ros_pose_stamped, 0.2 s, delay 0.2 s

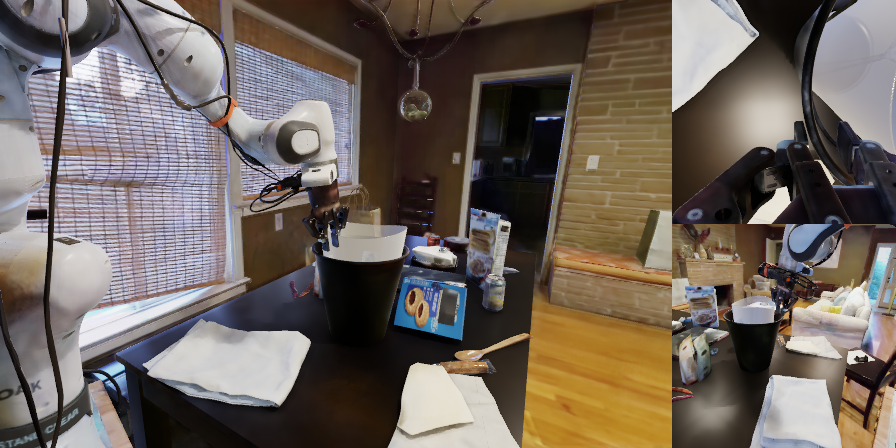R 573 -27 311, 18 0 -98, 98 -10 18, 28. Camera -2 -594 538, 71 68 -21, 69 -72 1
pose: {position: {x: 0.5727, y: -0.0265, z: 0.3115}, orientation: {x: 0.739, y: 0.667, z: 0.068, w: 0.062}}
gripper: {position: 0.0281}

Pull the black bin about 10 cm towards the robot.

pose: {position: {x: 0.5682, y: -0.0135, z: 0.3028}, orientation: {x: 0.698, y: 0.707, z: 0.082, w: 0.086}}
gripper: {position: 0.0280}
